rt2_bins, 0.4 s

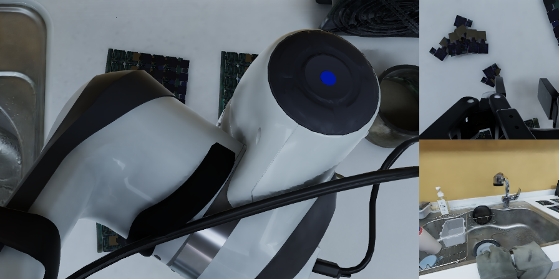R 561 -316 48, 0 0 -100, 38 93 0, 36. Camera 453 -208 699, 23 -13 -97, -3 -99 12

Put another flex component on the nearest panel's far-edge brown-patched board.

0 128 113 128 127 129 74 150
